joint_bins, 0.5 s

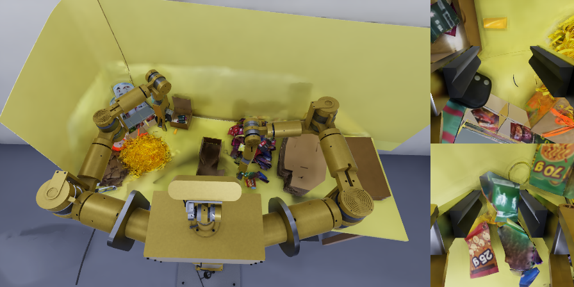R joints -5 78 -8 -88 85 83 31, 303 -172 12, 2 -1 -100, 88 -48 2, 44. L joints 0 79 -1 -41 -88 92 60, 564 257 77, 0 0 -100, -96 28 0, 57. Camera -174 -20 1198, 49 0 -87, 2 -100 1

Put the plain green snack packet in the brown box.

129 127 129 127 129 128 128 100 128 128 128 128 128 128 128 157
